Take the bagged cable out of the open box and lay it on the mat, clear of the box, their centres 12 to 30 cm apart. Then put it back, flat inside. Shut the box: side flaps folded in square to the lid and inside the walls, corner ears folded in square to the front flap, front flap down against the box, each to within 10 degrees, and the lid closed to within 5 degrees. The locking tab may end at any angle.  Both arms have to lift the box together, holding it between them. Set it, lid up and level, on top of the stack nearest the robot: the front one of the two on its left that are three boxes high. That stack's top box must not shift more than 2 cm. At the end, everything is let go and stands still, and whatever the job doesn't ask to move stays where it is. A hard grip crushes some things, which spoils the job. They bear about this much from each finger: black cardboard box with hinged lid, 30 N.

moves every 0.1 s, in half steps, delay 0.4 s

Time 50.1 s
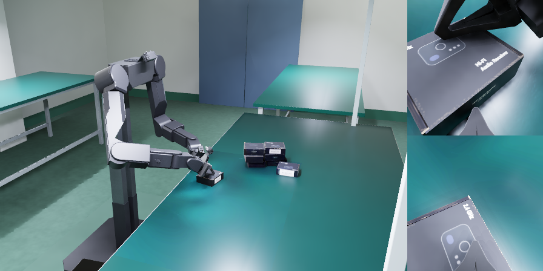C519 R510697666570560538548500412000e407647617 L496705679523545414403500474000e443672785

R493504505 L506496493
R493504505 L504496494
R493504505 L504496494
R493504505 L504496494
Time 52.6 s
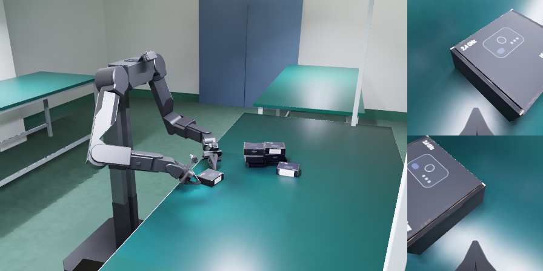C519 R492702651578561514519498402000e387649616 L512702686516555418402500480000e459667786

R518490515504502494500 L505500490
R518488513504500494500 L500502496
R519484510502500495500 L496504500
R519482510502500495500 L496504500
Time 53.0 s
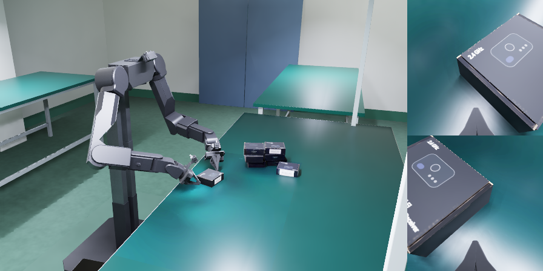C519 R492703653579560513518498402000e386650618 L514702684515556419402500481000e462666784

R519480512504500492500 L496504500
R519480512504500492500e504510511 L496504500
R516482509 L496502500
R511486502
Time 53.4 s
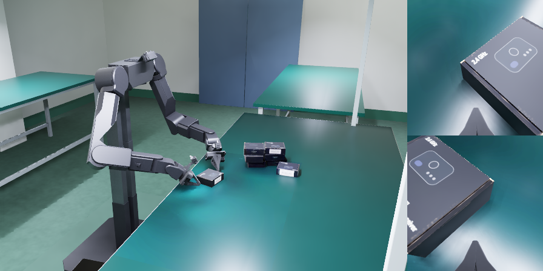C519 R492704653579560513517498401000e386651619 L515702683515557419402500481000e463666783

R503494501
R503496501
R502496499
hold
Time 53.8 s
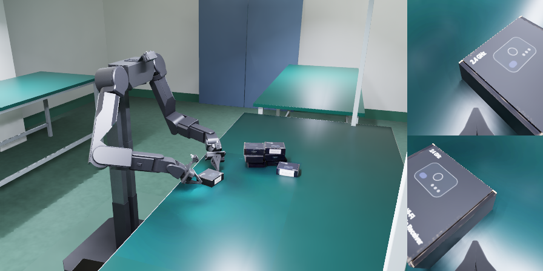C519 R494703654580558513517499401000e387652620 L515702683515557419402500482000e463666783

hold
hold
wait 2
R509500514 L491502488
R519500523 L483504477500502500500
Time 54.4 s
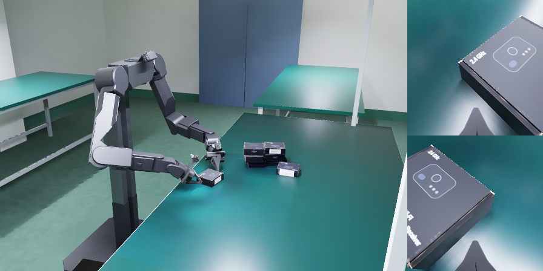C519 R494702654580558513517499401000e387652620 L515702683515557419402500482000e463666783

R524498531 L478502470
R523498528 L482500475
R516496515 L487502488
R513498517 L485502488
R509482518 L485486488
R509468518 L483472489
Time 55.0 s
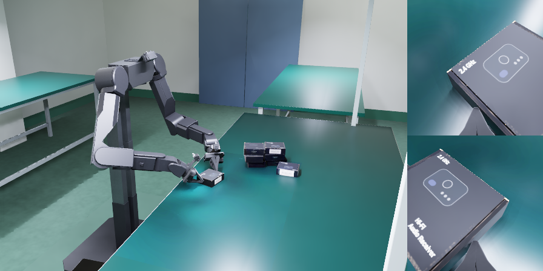C519 R496702657580558512515500401000e388654622 L513702679515557419402501482000e463666780

R518430525 L497434499
R529390532500496496500 L511398507
R548378542502492489500 L527396516492498495500
R557392549503486484500 L533416526493496494500
